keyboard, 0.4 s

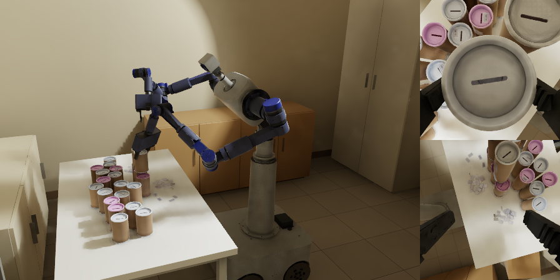R -355 626 2054, 3 91 -42, -100 -1 -8, 82. L -360 735 1788, -36 90 23, 56 0 83, 70. Base. Camera 949, 0 34 94, 100 0 0

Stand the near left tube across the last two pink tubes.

L> a3 f14 w6 x10
